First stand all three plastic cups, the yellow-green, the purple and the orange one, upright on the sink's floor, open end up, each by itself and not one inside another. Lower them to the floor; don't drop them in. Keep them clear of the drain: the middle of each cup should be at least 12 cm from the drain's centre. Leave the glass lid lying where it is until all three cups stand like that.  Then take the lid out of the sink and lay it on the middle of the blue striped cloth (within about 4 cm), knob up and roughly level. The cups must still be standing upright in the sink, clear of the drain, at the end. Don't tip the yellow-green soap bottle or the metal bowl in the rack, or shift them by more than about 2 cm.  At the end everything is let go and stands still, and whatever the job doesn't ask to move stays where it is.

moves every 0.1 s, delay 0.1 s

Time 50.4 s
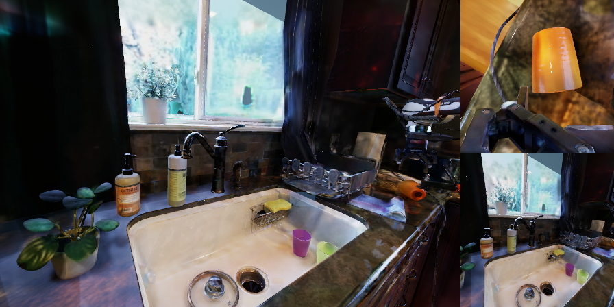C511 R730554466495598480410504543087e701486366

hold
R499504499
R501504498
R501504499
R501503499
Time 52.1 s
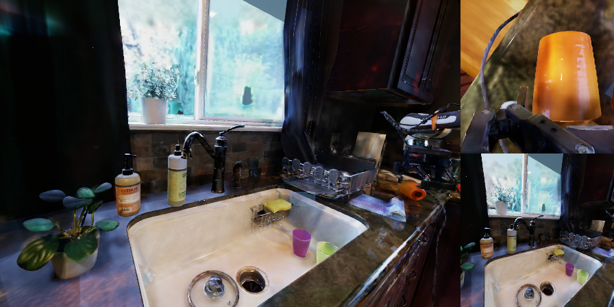C511 R730572462493596474406502533087e703493366

R501518499503500500500
R501511501503500499500
R501507502503500499500
R500504503503500499460
R500503504503501499460
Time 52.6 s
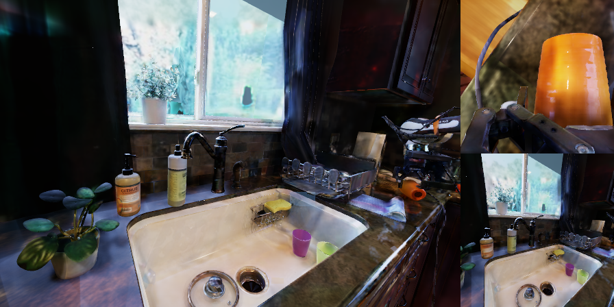C511 R730577461492596473405502532086e705494365

R501503504503501499460
R501503504503501499460
R501503503503501499460
R500503501502501499460
R500503500501500500460
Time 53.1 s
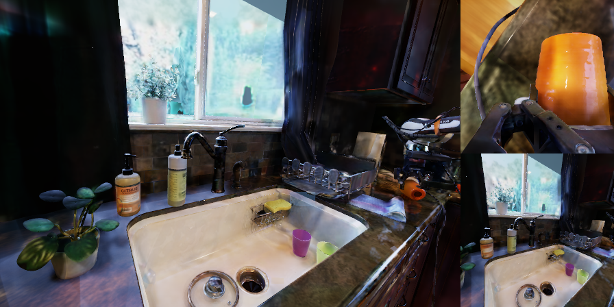C511 R730577462493597476406501533067e705494364

R499503500500500500460
R499503500
R499503500
R499503500
R499503500
R499488503501500500490
R499473507502501499490
R489451507505503498490
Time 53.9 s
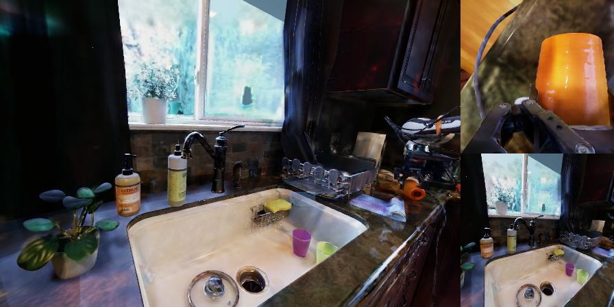C511 R730577462493597477406501533067e706492362

R481432505508505496490
R468423497510506495490
R458423487511507494490
R449433477510507494490
R443443470509507495490
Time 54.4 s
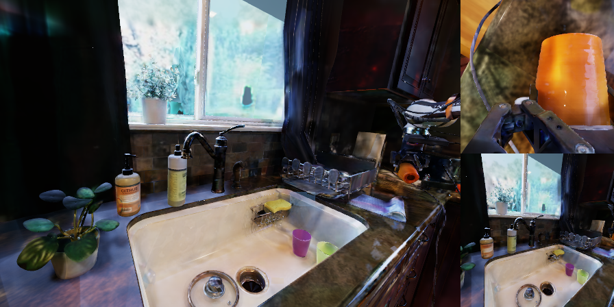C511 R721555467497600491408500540067e709481354

R458464472505505497490
R475481477502503498490
R490492486
R497495493
R499493498
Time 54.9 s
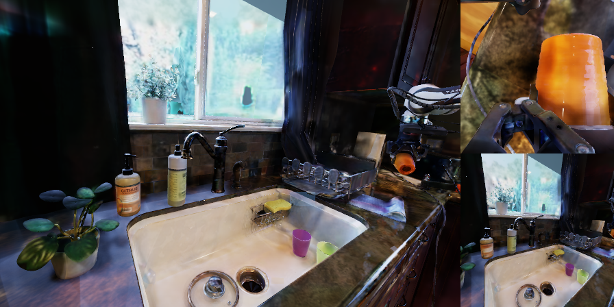C511 R709545460502600498410503544067e711468341

R500491500
R500490501
R501491502
R501493502
R502496502
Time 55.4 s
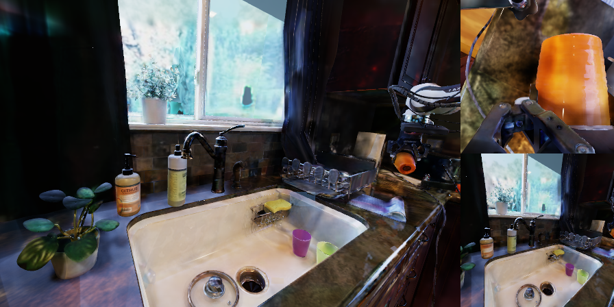C511 R709544459500600498411501545067e711467340

R501499502
R501501502
R500502501
R500502501
R499503501
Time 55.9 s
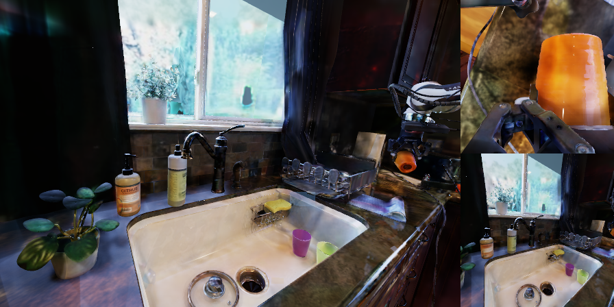C511 R709543459501600498411501545067e711466340

R499503501
R499502500
hold
hold
hold
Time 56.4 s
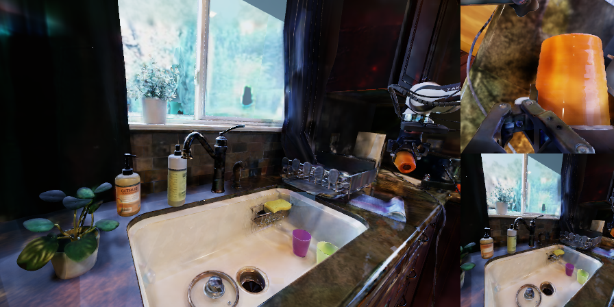C511 R709543460501600498411501545067e711467341

hold
hold
hold
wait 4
R487493495502501499490
R474488490504502498490
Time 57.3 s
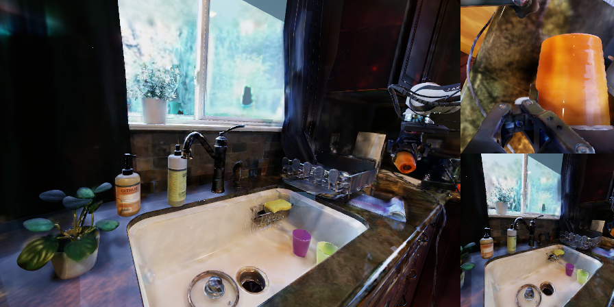C511 R709543459500600498411501545067e711467340

R465484484506504497490
R460485477507506495490
R461488472509507493490
R463492470509507492490
R463496468509506491490
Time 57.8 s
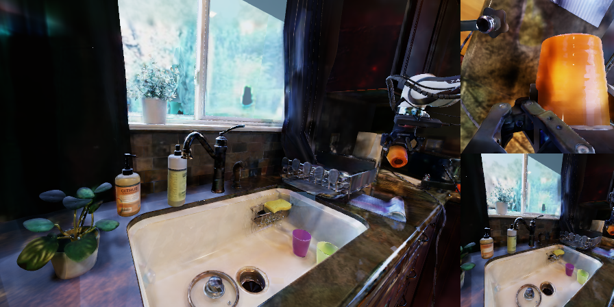C511 R697537457499600503412498547067e711464336

R463500468509506490490
R464502469509506490490
R465504469509507490490e479465465
R465505469510507490490e477465466
R466506470509507490490
